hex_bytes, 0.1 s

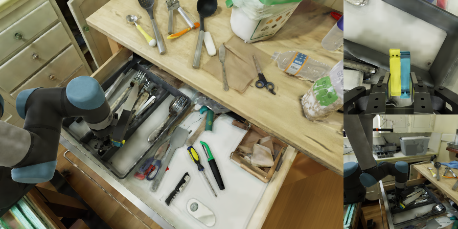R -202 711 266, -2 100 -4, -26 -4 -97, 23. Camera 612, 0 89 45, 100 -1 0

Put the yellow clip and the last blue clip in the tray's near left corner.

72677A810812809659FF6
